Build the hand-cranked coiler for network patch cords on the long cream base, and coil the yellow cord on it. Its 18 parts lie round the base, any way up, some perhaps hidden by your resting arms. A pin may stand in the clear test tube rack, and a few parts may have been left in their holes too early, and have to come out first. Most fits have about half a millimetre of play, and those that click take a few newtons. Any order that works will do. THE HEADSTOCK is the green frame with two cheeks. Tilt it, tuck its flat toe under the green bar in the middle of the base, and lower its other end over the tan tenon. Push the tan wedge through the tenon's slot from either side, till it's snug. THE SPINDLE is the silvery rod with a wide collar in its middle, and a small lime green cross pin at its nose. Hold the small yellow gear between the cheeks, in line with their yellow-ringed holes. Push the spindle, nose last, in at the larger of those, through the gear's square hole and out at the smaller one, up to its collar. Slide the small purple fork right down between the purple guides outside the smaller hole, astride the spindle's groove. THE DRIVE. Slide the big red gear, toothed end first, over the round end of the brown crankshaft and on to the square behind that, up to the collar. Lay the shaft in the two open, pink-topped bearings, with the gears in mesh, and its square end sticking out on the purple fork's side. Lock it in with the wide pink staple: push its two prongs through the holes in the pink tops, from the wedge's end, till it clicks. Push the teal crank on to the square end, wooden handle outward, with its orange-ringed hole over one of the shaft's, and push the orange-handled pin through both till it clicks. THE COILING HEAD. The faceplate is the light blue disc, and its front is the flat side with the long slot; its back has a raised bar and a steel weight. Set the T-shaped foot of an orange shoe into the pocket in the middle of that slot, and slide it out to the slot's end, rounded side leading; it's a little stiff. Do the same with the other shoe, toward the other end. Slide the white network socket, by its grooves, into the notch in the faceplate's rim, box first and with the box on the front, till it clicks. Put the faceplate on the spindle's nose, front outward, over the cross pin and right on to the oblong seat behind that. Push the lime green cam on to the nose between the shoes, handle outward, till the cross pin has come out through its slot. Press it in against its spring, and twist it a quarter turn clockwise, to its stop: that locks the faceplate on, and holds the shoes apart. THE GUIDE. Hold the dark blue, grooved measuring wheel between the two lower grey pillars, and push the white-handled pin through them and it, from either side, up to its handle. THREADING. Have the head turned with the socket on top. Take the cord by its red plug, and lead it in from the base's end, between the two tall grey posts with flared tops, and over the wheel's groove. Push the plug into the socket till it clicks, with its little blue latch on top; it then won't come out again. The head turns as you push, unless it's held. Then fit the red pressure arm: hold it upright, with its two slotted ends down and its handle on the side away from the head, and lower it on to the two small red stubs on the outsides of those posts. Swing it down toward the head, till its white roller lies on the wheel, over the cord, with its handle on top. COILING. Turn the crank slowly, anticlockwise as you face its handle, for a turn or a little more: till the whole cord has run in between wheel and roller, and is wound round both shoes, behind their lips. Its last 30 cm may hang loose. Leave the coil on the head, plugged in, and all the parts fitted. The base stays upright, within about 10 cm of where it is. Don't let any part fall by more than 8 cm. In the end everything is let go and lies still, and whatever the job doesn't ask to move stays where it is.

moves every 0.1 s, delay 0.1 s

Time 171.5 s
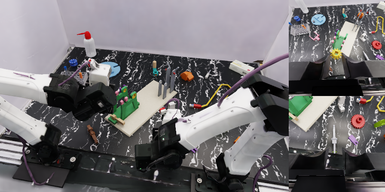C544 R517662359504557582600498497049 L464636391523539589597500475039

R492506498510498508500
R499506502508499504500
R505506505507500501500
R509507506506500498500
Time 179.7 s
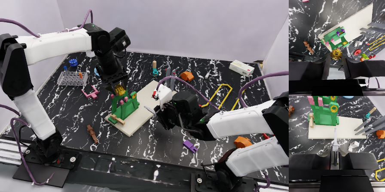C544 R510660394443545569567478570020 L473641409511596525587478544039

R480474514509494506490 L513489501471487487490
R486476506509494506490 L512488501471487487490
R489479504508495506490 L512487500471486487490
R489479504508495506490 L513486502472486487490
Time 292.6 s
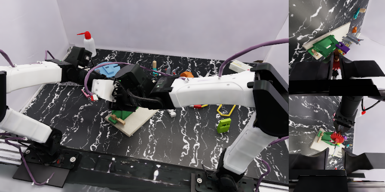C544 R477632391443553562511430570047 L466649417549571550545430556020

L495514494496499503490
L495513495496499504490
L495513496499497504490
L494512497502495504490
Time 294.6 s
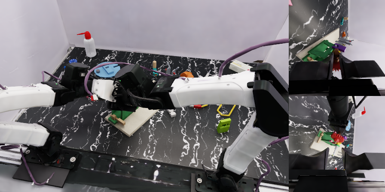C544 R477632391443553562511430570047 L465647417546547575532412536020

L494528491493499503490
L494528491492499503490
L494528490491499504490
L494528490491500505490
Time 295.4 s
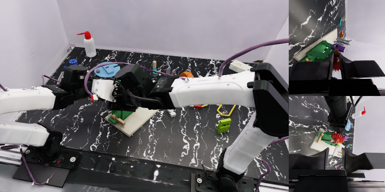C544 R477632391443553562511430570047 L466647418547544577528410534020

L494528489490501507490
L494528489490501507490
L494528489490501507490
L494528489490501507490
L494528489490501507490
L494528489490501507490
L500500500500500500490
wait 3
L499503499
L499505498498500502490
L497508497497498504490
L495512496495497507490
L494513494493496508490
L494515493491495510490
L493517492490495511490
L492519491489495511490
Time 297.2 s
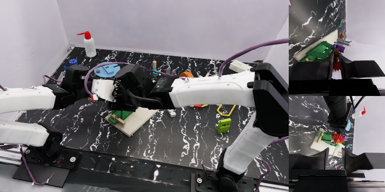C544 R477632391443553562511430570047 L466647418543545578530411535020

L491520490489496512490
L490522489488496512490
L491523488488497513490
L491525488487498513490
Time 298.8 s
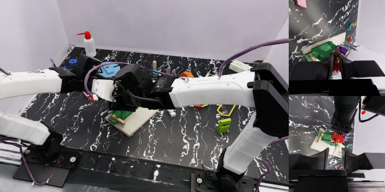C544 R477632391443553562511430570047 L466648418529565570541425552020

L493526487490502509490
L493526487490502509490
L493526487490502509490
L493526487490502509490
L493526487490502509490
L493526487490502509490
L493526487490502509490
L493526487490502509490
L493526487490502509490
L500500500500500500490
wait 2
L500502500
L499503500
L498503500499499501490
L497505499500497503490
L495507498500496505490
L493509497501495506490
L492510496500494507490
L492512495499494507490
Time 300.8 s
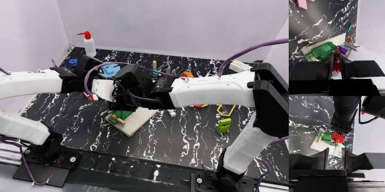C544 R477632391443553562511430570047 L466648418525564573542425551020

L491515493499494507490
L491515493498494507490
L490516492498494507490
L492516492498495506490
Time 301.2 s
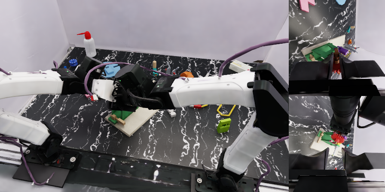C544 R477632391443553562511430570047 L466648417520562576542425551020

L494515492499496504490
L495515493501498501490
L497516493502499499490
L497517493502500498490
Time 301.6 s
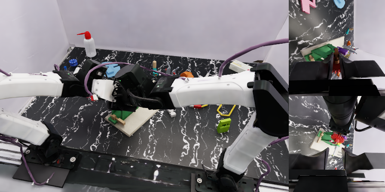C544 R477632391443553562511430570047 L465648417518557580538421548020

L497517493502501498490
L497518493502501498490
L498519493501502498490
L497522491
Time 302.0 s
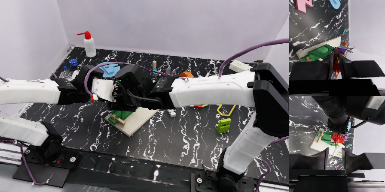C544 R477632391443553562511430570047 L465647418521549585532415541020

L496526490497502503490
L495528488496503505490
L494531487494503506490
L493531487493503507490
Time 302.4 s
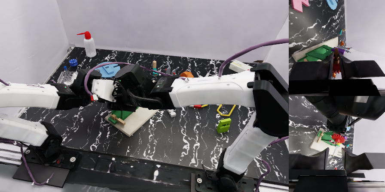C544 R477632391443553562511430570047 L466647418522544587528412538020

L493531487492503509490
L493531487491503509490
L493531486491504510490
L493531486491504510490
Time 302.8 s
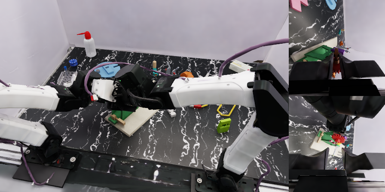C544 R477632391443553562511430570047 L466647418523542588526411536020

L493531486491504510490
L493531486491504510490
L493531486491504510490
L493531486491504510490
L493531486491504510490
L493531487490504510490
L493531487490504510490
L493531486490504510490
L500500500500500500490
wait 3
R513501496 L498499496498501502490
R526502493 L495497493497501504490
R534502490 L493493491495501505490
R534498490 L491489490494501507490
R522499494 L491481490491500510490
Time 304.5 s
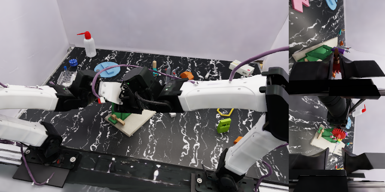C544 R485631388442551564513429569047 L464647417522545587529412538020

R511504496 L492473491489500512490
R505510497498499497500 L494473492487500514490
R503512497497499496500 L494480494485499516490
R503512497497499496500 L492493492482499519490
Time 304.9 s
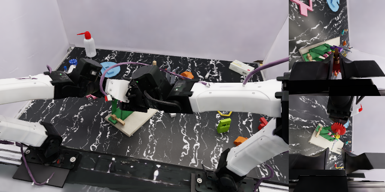C544 R487629388442549564515428568047 L464640416516556581539421547020

R503511497497499496500 L491498491480498520490
R502510497498499497500 L490495491481498519490
R501509498 L490491492481497518490
R501507499 L490491491481497518490
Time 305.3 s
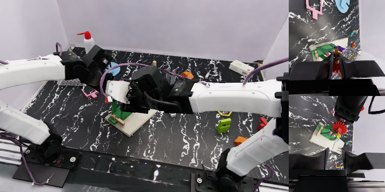C544 R488631387443552563512429569047 L463640415502573569553441561020

R499503500 L489492490481497519490
L488492489481497519490
L487491488481497520490
L488490488481497519490
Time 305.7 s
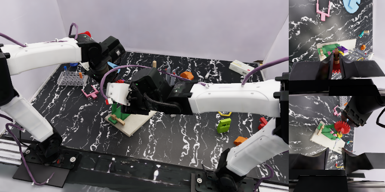C544 R488632387443553563511430570047 L463640415488582556560461569020

R499498501 L488489489481497519490
R500498501 L491494492483498517490
R499498501 L494497494485498515490
R499498500 L493498494489498511490
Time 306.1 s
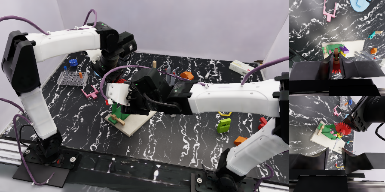C544 R488633387443553563511429570047 L465640416473587541565485575020

R499498500 L492499493493498507490
R499498501 L491498493496498504490
R500498501 L492497493498498502490
R500498500 L492500494498498502490
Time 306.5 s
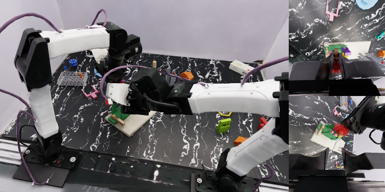C544 R488633387443553563511429570047 L465642415469587537565491575020

R499498500 L492503494498498502490
R500498500 L492506495498498502490
R500498501 L494504495
R499498500 L495501496
R499498500 L495498496
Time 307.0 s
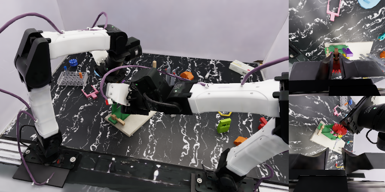C544 R488633387443553563511429570047 L465644415468587537565492576020

R499498500 L494498496
R500498501 L493498496
R500498500 L493498495
R499498500 L493498495
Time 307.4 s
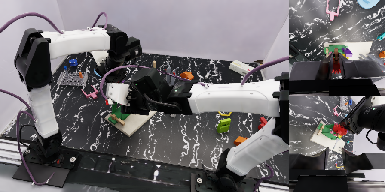C544 R488633387443553563511429570047 L465644415468587537565491576020

R500498500 L493498495
L494498496
R500498501 L495498497
L497498498
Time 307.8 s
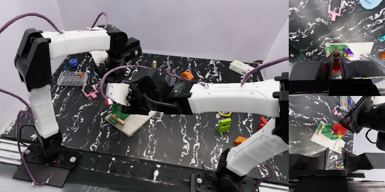C544 R488633387443553563511429570047 L464644414467587535564494577020

L499498500
L500498500
L500498501
L500498501
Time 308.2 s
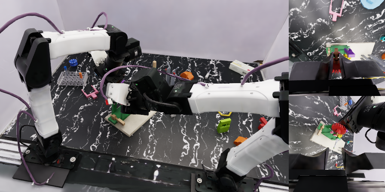C544 R488632387443553563512429570047 L463644414466587535564494577020

L500498501
hold
L500498501
L500498501
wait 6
L500504501499500501490
L500507501499500502490
L499510501498500503490
L500512501497500504490
L500514501497500504490
L500516501496500505490
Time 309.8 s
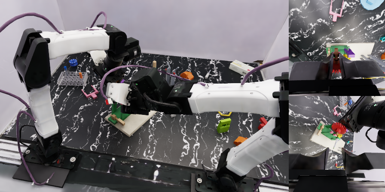C544 R488632387443553563511429570047 L463644414466587535564494577020

L500517501496500505490
L500517501496500505490
L501517501496500505490
L501517501496500505490
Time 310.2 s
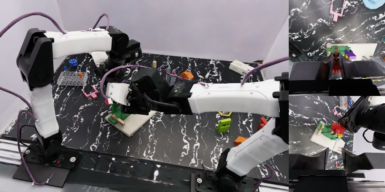C544 R488632387443553563511429570047 L463646414464587533564498577020

L501515501496500505490
L500512501497500504490
L500509500498500503490
L501507501
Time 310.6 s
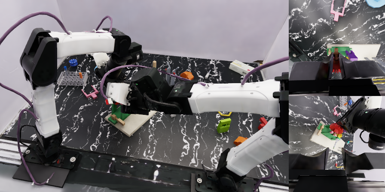C544 R488632387443553563512429570047 L463648414462587531564500577020

L500508501
L500508501
L501507501
L501506501
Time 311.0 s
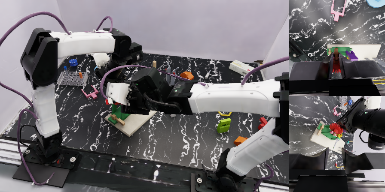C544 R488632387443553563512429570047 L463649414462587531564501577020

L501506501
L501506501
L501506501
L501506501
L501506501
L501506501
L501506501
L501506501
L501506501
L503506501500501501490
L505506502
L506506503503501497490
L507505504506501494490
L507505504508501492490
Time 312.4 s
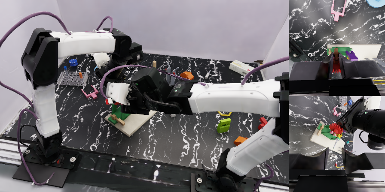C544 R488632387443553563512429570047 L463649414462587531564500577020

L506504504509501491490
L506505504510501490490
L506505503510501491490
L504506501508501492490
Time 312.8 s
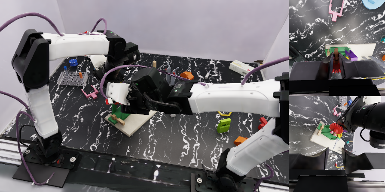C544 R488632387443553563512429570047 L462649414469587539563489577020

L502508498506501495490
L499508496500501500490
L496509494495500505490
L496509495494500506490
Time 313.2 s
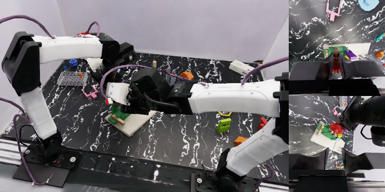C544 R488632387443553563512429570047 L462649414473586542563483576020

L497508495492501507490
L497508495491501508490
L498508495490500509490
L498508495489500509490
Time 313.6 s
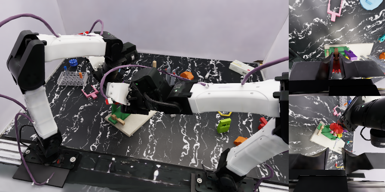C544 R488632387443553563512429570047 L462649414469587538564489576020

L500508498491500507490
L502508500493500504490
L503508501495499502490
L503508500499499499490
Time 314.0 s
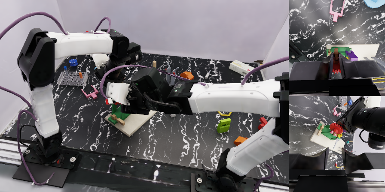C544 R488632387443553563512429570047 L462649414463587533565499576020

L503509499502500497490
L503509499502500496490
L502509498501500497490
L503509499
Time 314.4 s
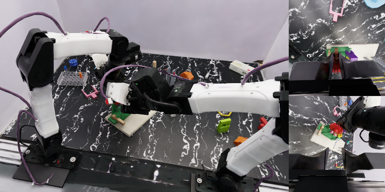C544 R488632387443553563512429570047 L462649414465587534564496576020

L503509498
L502509498
L502509498
L502509498
L502509498
L502509498
L502509498
L502509498
L502509498
L502509498
L501504499
L499500500500500500490
L500500500500500500514
L502500501501500499508
L502500501501500499507
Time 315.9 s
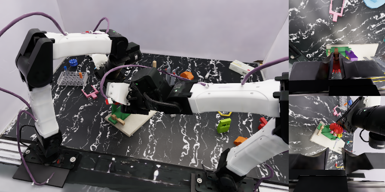C544 R488632387443553563512429570047 L462649414464587534564496576024

L502500501
hold
hold
hold
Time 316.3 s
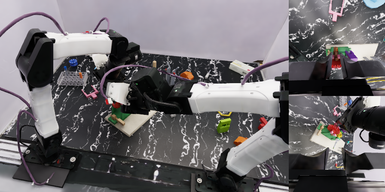C544 R488632387443553563512429570047 L463649415465587534564496576028

hold
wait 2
L497487497498501501500
L495474494497502503500
L497466507498505499500
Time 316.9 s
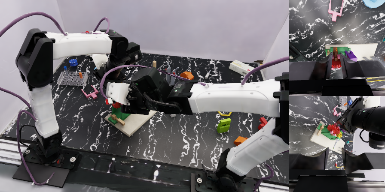C544 R488632387443553563512429570047 L462648414464587534564496576028

L502463522500508494500
L500475520499508494500
L495494523500509495500
L496509526501511494500
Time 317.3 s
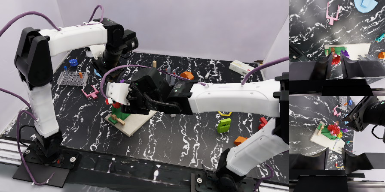C544 R488632387443553563512429570047 L462641420469588535566494575028

L495518533503512492500
L497513528504510492500
L497512528505511492500
L496512528506511492500
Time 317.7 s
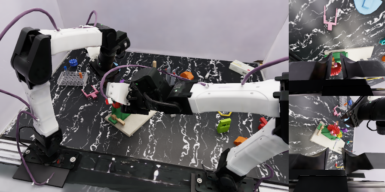C544 R488632387443553563512429570047 L457649427473590535571494570028

L490518530506511493500
L493511525505509494500
L492510523506510495522
L490510522507511495522
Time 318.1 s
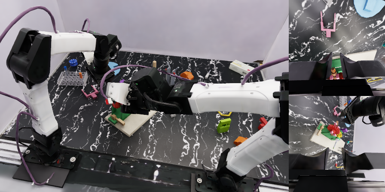C544 R488632387443553563512429570047 L451657432477590536574492567030

L484516519506510497516
L485511519506509497500
L490504516506508497500
L494500512506507497500
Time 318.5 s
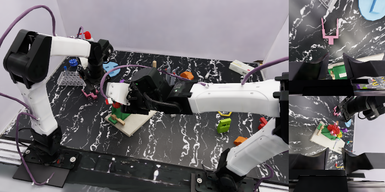C544 R488632387443553563512429570047 L444665434479591537578492562049

L494499507505505498500
L494498505504504498500
L496496506504503498500
L497495507504502498500
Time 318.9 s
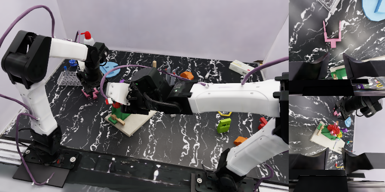C544 R488632387443553563512429570047 L441668434480591537580493560049

L497495506504502498500
L497495505503502498500
L496496505503502498500
L498494506503502498500
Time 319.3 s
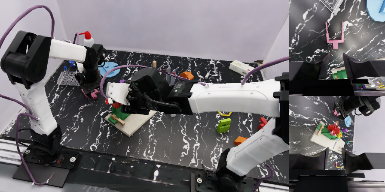C544 R488632387443553563512429570047 L439670433479591536580495560049

L500493506504502498500
L502491507504502497500
L503491507504502497500
L503490507504502497500
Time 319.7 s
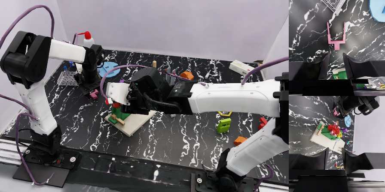C544 R488632387443553563512429570047 L438671433479591536580495560049

L503490507505502497500
L503491507504502498500
L502494505503501498500
L501498502
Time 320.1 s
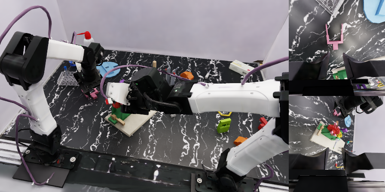C544 R488632387443553563512429570047 L439668434481590539580491559049

hold
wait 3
L498506503498500501500
L495511506496500502500
L494515508495499502500
